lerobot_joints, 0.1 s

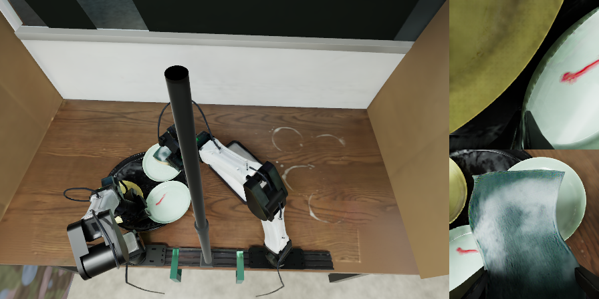R joints 48 111 96 -42 -6 -9, 321 133 167, 27 46 -84, 86 -51 0, 58. L joints 25 69 25 -50 26 -12, 148 238 28, 13 -42 -90, 59 -69 41, 3. Camera -168 -39 987, 55 -1 -84, 2 -100 3
{"right_j1.pos": 47.7, "right_j2.pos": 110.9, "right_j3.pos": 95.5, "right_j4.pos": -42.0, "right_j5.pos": -6.3, "right_j6.pos": -8.8, "right_grip.pos": 61, "left_j1.pos": 25.2, "left_j2.pos": 69.0, "left_j3.pos": 25.1, "left_j4.pos": -50.1, "left_j5.pos": 26.1, "left_j6.pos": -11.6, "left_grip.pos": 3}

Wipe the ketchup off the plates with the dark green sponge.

{"right_j1.pos": 48.0, "right_j2.pos": 111.2, "right_j3.pos": 95.8, "right_j4.pos": -42.1, "right_j5.pos": -6.4, "right_j6.pos": -9.2, "right_grip.pos": 18, "left_j1.pos": 24.6, "left_j2.pos": 67.5, "left_j3.pos": 28.2, "left_j4.pos": -54.2, "left_j5.pos": 25.4, "left_j6.pos": -12.2, "left_grip.pos": 0}
